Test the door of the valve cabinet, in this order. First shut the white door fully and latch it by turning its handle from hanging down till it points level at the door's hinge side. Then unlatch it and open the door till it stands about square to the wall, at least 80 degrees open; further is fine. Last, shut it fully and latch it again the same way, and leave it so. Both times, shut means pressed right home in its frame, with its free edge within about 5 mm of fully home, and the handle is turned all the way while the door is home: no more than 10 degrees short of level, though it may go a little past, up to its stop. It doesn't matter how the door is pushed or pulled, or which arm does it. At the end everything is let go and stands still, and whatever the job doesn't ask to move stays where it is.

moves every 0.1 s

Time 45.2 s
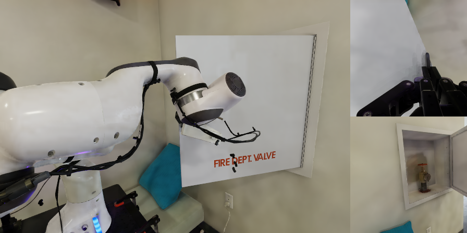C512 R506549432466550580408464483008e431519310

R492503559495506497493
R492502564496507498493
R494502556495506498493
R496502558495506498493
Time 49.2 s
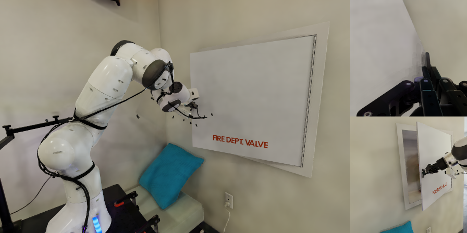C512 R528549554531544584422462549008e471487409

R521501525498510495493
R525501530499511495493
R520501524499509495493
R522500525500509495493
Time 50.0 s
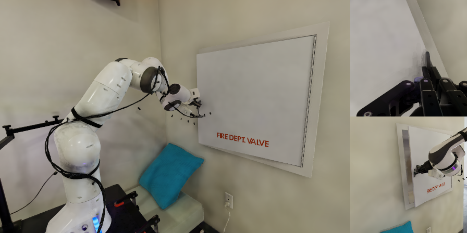C512 R541549571548540578431463562008e461495435

R525501526500507495493e478528542
R524501524500506495493
R522501521500505496493
R518501517501504497493
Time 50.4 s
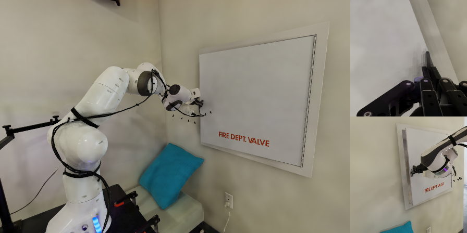C512 R546549577554539575433465566008e455501445

R516501516500503499493
R514501514
R513501512
R511501511500502501493
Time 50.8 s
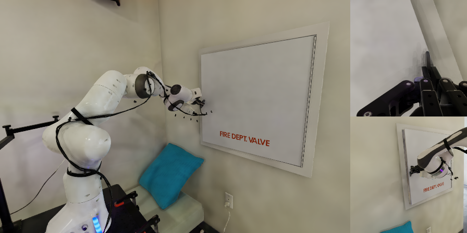C512 R549549580556539573434466568008e452506450

R509501509
R509501508
R508501508500502501493
R507501507
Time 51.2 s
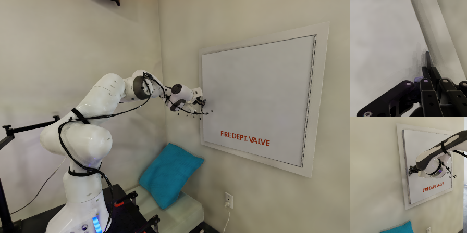C512 R552549583557539572435467569008e449510453

R505501505
R503501503
R502501502
hold
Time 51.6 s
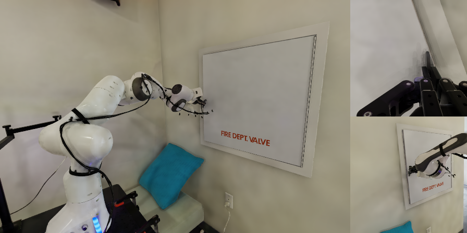C512 R553549584558539572436467569008e448512455

hold
hold
hold
hold
R503501503
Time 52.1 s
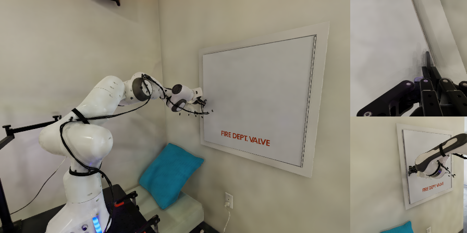C512 R553549584558539572436467569008e448513455

R506501505500501502493
R507501506
R507501506501502502493
R505501505
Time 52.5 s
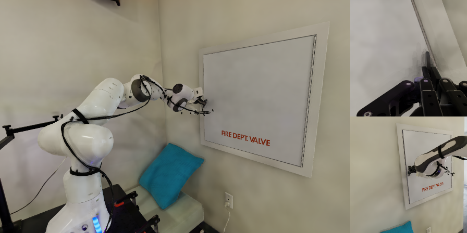C512 R554549585558540571437467570008e448515456

R504501504
R503501503
R502501502
R502501501499501500493
